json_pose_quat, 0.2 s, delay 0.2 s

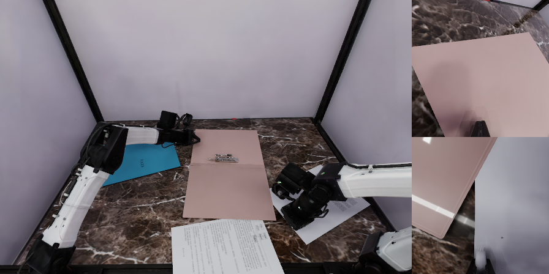R 157 -254 16, 14 7 -99, 44 -90 0, 8. L 566 56 15, 41 -75 -52, -50 -66 56, 0. Camera -185 2 657, 77 1 -64, 0 -100 -2
{"right": {"position": [0.157, -0.254, 0.016], "rotation": [0.017, -0.971, -0.225, -0.077], "gripper": 0.008}, "left": {"position": [0.566, 0.056, 0.015], "rotation": [0.381, 0.859, -0.153, 0.306], "gripper": 0.000}}

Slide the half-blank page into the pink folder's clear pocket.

{"right": {"position": [0.158, -0.273, 0.021], "rotation": [0.017, -0.980, -0.178, -0.084], "gripper": 0.000}, "left": {"position": [0.554, 0.062, -0.012], "rotation": [0.364, 0.880, -0.143, 0.269]}}
